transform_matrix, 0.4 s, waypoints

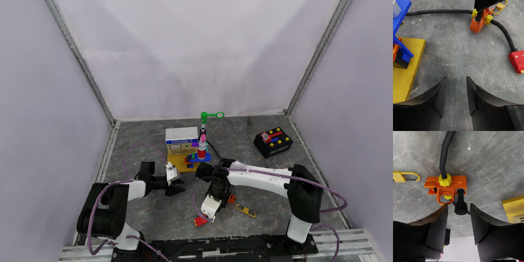R 214 -51 82, 1 -2 -100, 50 87 -1, 40. L 259 126 59, 13 -94 -32, -99 -14 2, 36. Camera -123 67 893, 65 -2 -76, -5 -100 -2
right matrix: -0.866 0.500 0.013 0.214 0.500 0.866 -0.020 -0.051 -0.021 -0.011 -1.000 0.082; gripper: 0.040
left matrix: 0.062 -0.990 0.129 0.259 -0.314 -0.142 -0.939 0.126 0.948 0.017 -0.319 0.059; gripper: 0.036

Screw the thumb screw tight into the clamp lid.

right matrix: -0.866 0.500 -0.014 0.221 0.500 0.866 0.002 -0.047 0.013 -0.006 -1.000 0.084; gripper: 0.035
left matrix: 0.060 -0.990 0.129 0.259 -0.312 -0.141 -0.940 0.126 0.948 0.016 -0.317 0.059
